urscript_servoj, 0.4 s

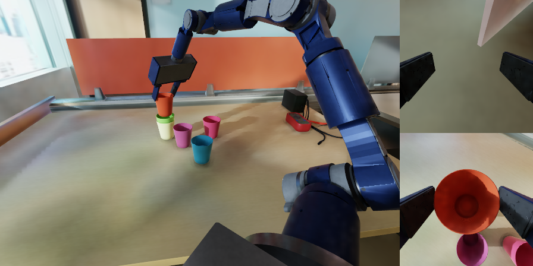R joints 51 67 82 51 -6 52 -11, 648 -544 198, 56 -11 -82, -20 -98 -1, 76. L joints -92 -102 79 -48 36 0 -20, 566 384 -516, 74 0 -67, 0 -100 -1, 86. Torso joints 226. Base. Head -53 28. Camera 89 -41 421, 53 -70 -47, -80 -60 0
servoj([0.8910, 1.1641, 1.4345, 0.8867, -0.1000, 0.9107, -0.1969]) # right
rq_move(29) # right
servoj([-1.5998, -1.7732, 1.3803, -0.8295, 0.6308, 0.0078, -0.3475]) # left
rq_move(0) # left
set_torso([0.226])
set_base([0.000, 0.000, 0.0000])
set_head([-0.9174, 0.4885])

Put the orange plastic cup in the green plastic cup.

servoj([0.8828, 1.1532, 1.4345, 0.9582, -0.1049, 0.8296, -0.1969]) # right
rq_move(43) # right
set_base([0.000, 0.000, 0.0002])
